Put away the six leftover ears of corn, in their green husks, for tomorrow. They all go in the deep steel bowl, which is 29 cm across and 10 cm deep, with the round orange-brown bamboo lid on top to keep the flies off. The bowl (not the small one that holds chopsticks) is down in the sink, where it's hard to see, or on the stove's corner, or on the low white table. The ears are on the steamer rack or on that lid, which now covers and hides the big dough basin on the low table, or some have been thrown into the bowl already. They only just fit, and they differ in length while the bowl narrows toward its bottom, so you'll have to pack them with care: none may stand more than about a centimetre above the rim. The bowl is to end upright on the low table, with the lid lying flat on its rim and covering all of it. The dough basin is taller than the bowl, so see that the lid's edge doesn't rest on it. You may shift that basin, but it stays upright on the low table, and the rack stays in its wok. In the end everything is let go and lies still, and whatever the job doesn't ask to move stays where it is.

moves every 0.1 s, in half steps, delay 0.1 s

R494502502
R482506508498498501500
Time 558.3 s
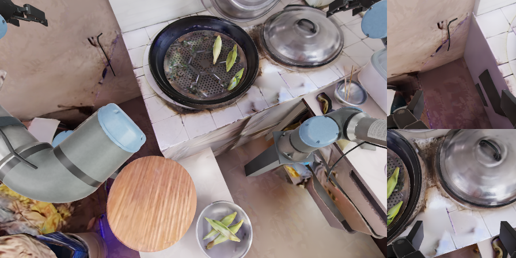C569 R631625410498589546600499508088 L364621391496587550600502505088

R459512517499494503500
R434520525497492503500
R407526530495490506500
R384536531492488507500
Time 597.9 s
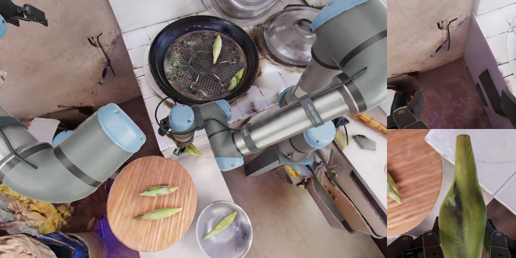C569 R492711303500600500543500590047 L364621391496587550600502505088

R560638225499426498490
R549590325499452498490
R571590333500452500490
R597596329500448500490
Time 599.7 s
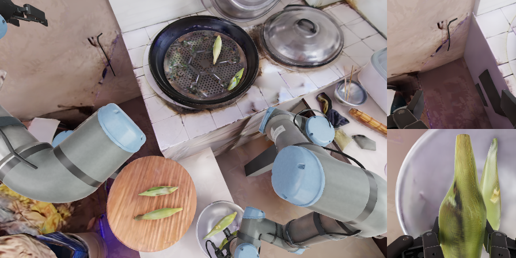C569 R547766209500600500442500582047 L364621391496587550600502505088

R503638495
R504632499
R503572501
R500520500
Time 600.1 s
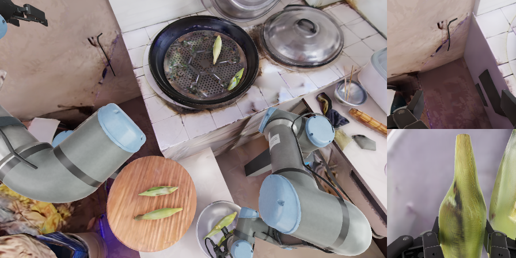C569 R547786209500600500442500582047 L364621391496587550600502505088

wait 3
R500504500
R500508500
R500512500
R500514500
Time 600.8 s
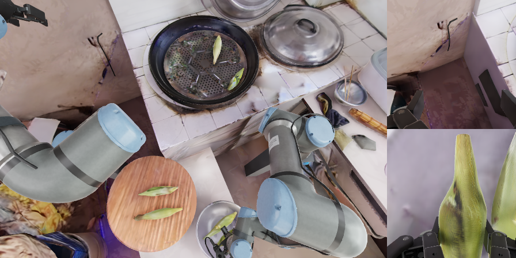C569 R547788209500600500442500582047 L364621391496587550600502505088

R500514500
R500514500
R499512498
R500514500
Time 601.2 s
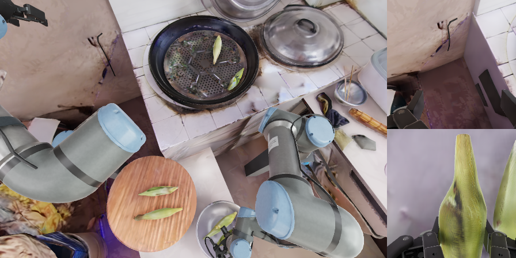C569 R547790209500600500442500582047 L364621391496587550600502505088

R500514500
R500514500
R499512498
R500512500
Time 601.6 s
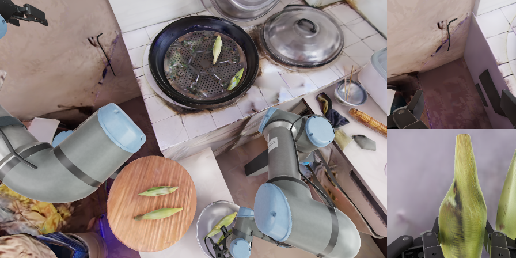C569 R547793209500600500442500582047 L364621391496587550600502505088

R500514500
R500514500
R500514500
R500512500
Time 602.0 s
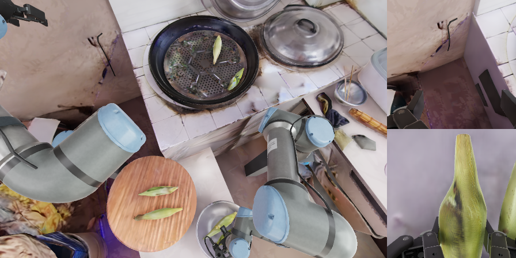C569 R547795208500600500442500582047 L364621391496587550600502505088

R500508500500500500514
R500504500500500500507
R500500500500500500507
hold
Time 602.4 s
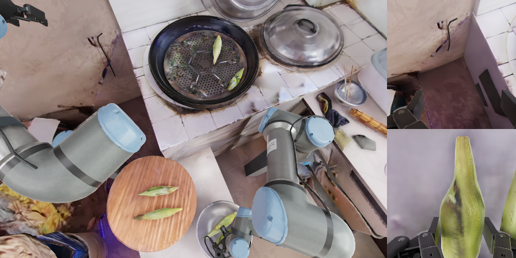C569 R547796208500600500442500582054 L364621391496587550600502505088

R500488500
R502476499
R502464499
R501464497
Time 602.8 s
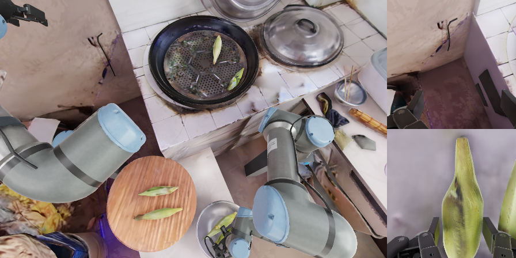C569 R548794209500600500442500582054 L364621391496587550600502505088

R499464498
R499464498
R500462500
R500464500
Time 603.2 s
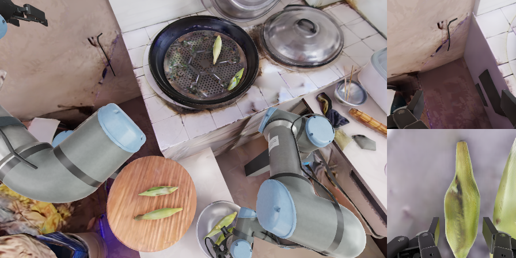C569 R548788208500600500442500582054 L364621391496587550600502505088

R500476500
R499490498
hold
hold
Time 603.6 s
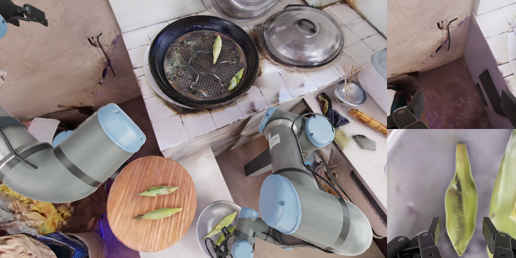C569 R548784208500600500442500582054 L364621391496587550600502505088

R500498500500548500500
R500498500500596500500
R500498500500632500500
R500498500500632500500
R500498500500632500500
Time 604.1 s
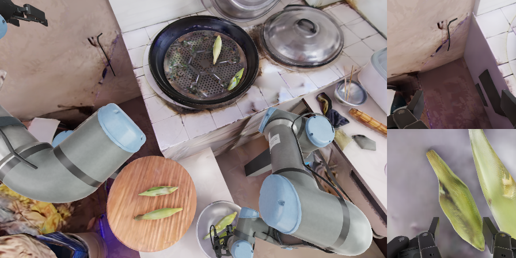C569 R548785208500600500495500600054 L364621391496587550600502505088

R498498501500632500500
R505500488500594500500
R510500478500558500500
R516502470500530500500
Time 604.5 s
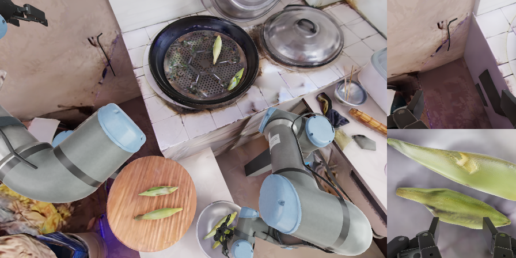C569 R548785207500600500562500579054 L364621391496587550600502505088

R517506474500530500500
R517508474500530500500
R517508474500530500500
R510518480500522500500
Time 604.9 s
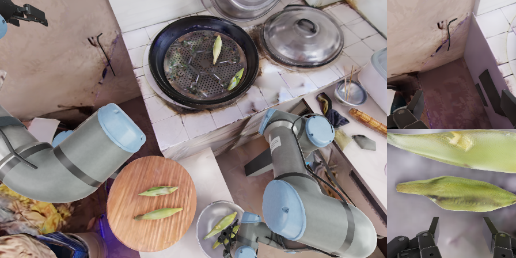C569 R551785202500600500576500566054 L364621391496587550600502505088

R507528487500514500500
R503524495
R501518497
R500514500
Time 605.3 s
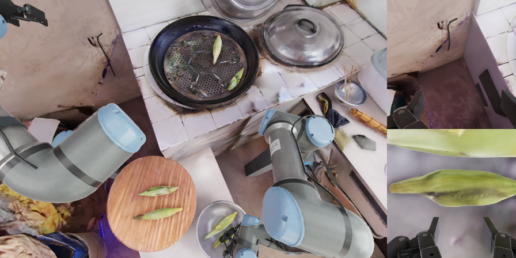C569 R552789200500600500581500559054 L364621391496587550600502505088

R500518500
R500516500
R500516500
R500516500
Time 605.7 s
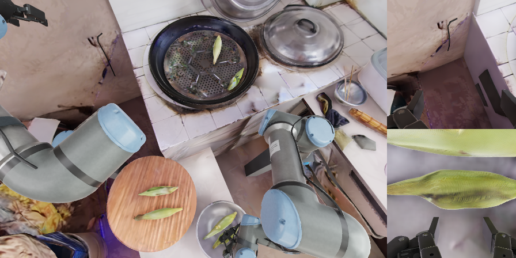C569 R552792200500600500581500559054 L364621391496587550600502505088

R498516501
R498514501
R497514503
R495512506
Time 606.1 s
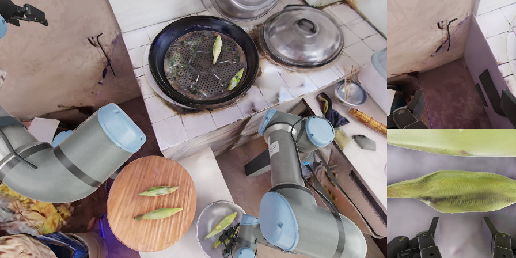C569 R552794200500600500581500559054 L364621391496587550600502505088

R494512508
R494510508
R494510508
R493510511
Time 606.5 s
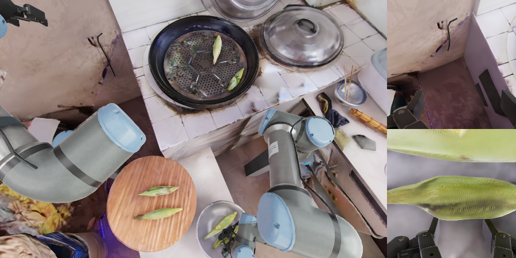C569 R551796201500600500581500559054 L364621391496587550600502505088

R491510511
R492508513
R492506513
R494504514
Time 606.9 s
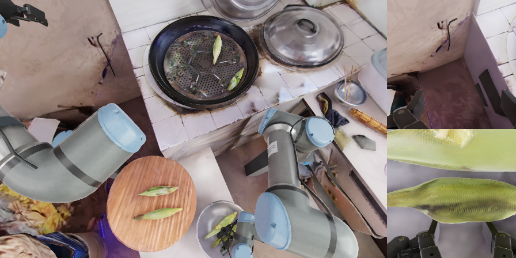C569 R550798203500600499581500559054 L364621391496587550600502505088

R492504515
R492504515
R492506513
R492506513
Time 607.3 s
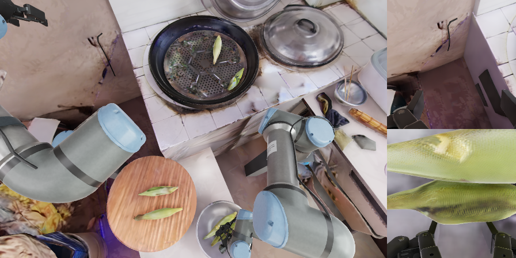C569 R549798205500600499581500559054 L364621391496587550600502505088

R495502512
R495496510
R499484504502500499507
R499472498500500500507
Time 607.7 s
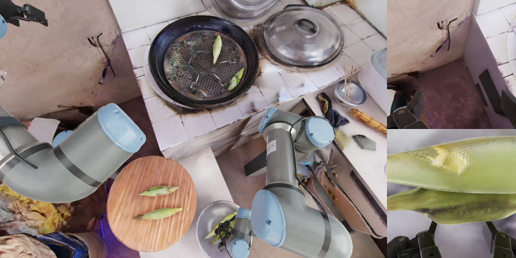C569 R548798207500600500581500559054 L364621391496587550600502505088

R503464495500500500506
R505464494
R504464492
R503474495
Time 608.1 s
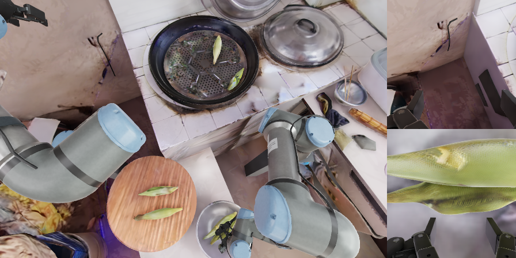C569 R548793206500600500581500559061 L364621391496587550600502505088

R501474497500500500514
R500472500500500500514
R500464500500500500513
R500464500
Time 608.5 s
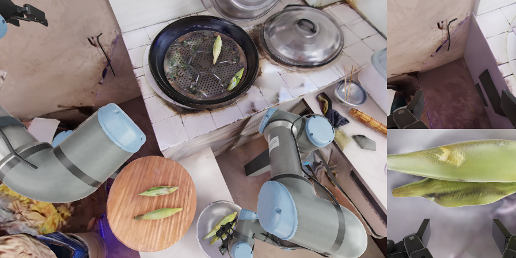C569 R548788206500600500581500559074 L364621391496587550600502505088

R500464500
R500464500
R499464498
R500464500
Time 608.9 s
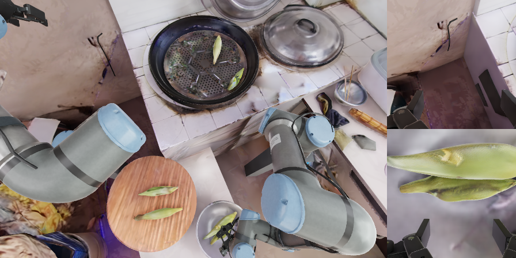C569 R548782206500600500581500559075 L364621391496587550600502505088

R500476500
R500490500
hold
hold
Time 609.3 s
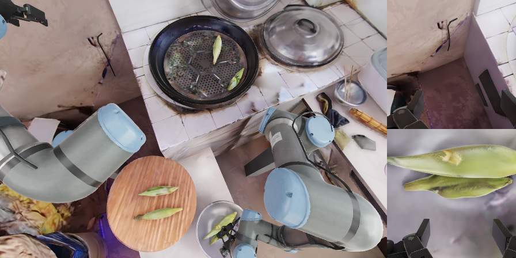C569 R548779206500600500581500559075 L364621391496587550600502505088

R491496505
R468484517500504500500
R434466536502510499500
R397446558502516499500
R369428584502522499500
R348414615502526499500
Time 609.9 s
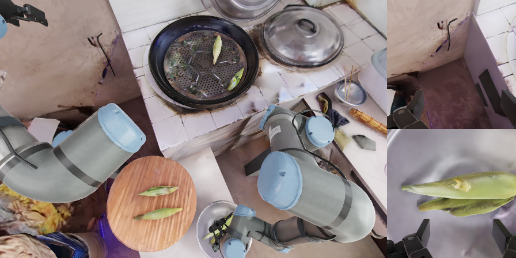C569 R536773214501600501585498553075 L364621391496587550600502505088

R337398646504530499500
R335388680504532499500
R345376713503536497500
R365368742503538497500
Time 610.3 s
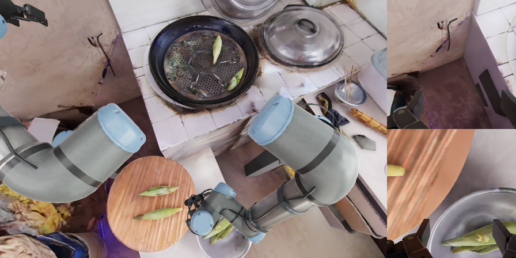C569 R507755241503600503593496536075 L364621391496587550600502505088

R419412662501524497500
R438410675501524497500
R453400704501526496500
R460408685501526497500
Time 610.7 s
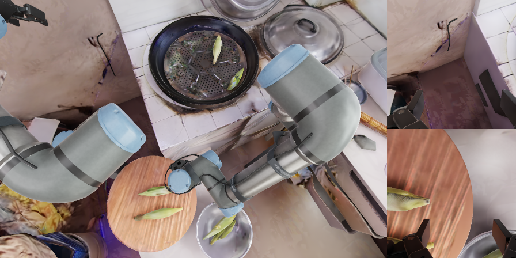C569 R491737276506600504598494519075 L364621391496587550600502505088

R482410682499524498500
R505404700501526497500
R505414681499524498500
R524418662499522498500
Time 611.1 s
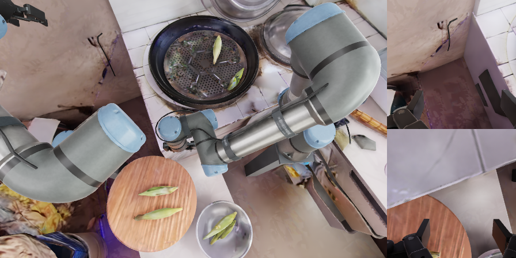C569 R488719313508600503600492502075 L364621391496587550600502505088

R542418665499522496500
R566392714499530496500
R573406678499526496500
R570424641499520498500
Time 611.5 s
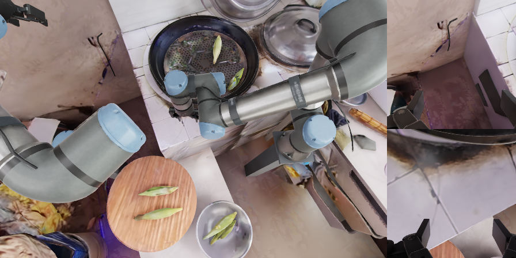C569 R497704344511599501599489487075 L364621391496587550600502505088

R557442601499514498500
R538464561500508500500
R517482526
R504494507
